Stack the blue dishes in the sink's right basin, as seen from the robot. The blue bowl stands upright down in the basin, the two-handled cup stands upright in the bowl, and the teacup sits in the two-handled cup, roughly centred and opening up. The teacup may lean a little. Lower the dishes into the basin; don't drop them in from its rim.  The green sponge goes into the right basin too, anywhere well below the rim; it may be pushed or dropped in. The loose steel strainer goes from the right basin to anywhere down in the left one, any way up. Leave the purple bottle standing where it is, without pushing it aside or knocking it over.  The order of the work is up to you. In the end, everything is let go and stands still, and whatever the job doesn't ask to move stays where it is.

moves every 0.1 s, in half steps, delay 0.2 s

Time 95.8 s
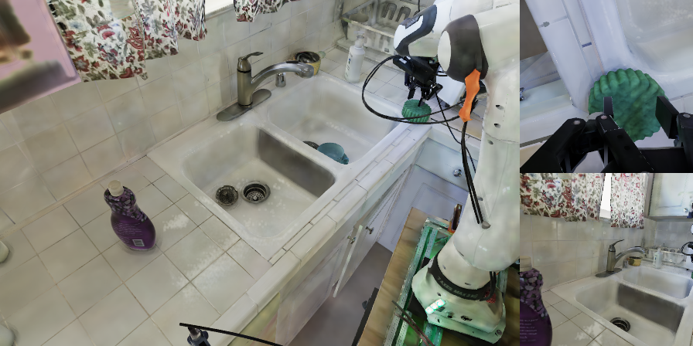C547 R637673496508600504456500590045e603564384

R574500501493528495500
R560500502494520497500
R546500502496516498500
R536500503496512498500
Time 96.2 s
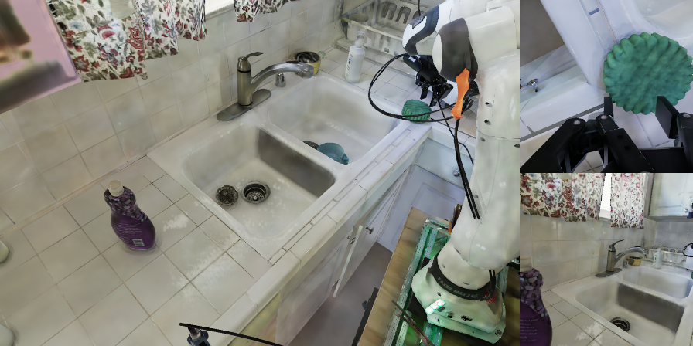C547 R648673496511599501468502595045e603567388

R528500499496510500500
R522498500496508500500
R520498498496506500500
R518498498498506500500
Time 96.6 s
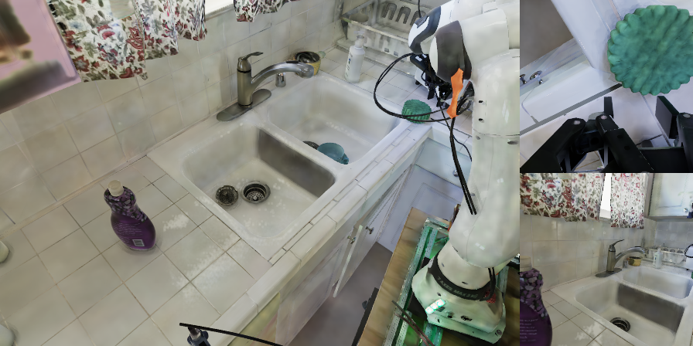C547 R654674497512599500472503596045e603569391

R518498498
R516498497
R510496497
R506496497
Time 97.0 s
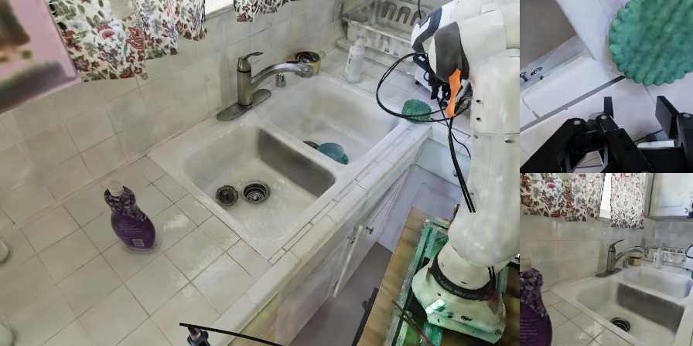C547 R657674497512599500474503597045e604569392

R502496498
R500496498
R500496498
R500496496
R500496496
R500498496
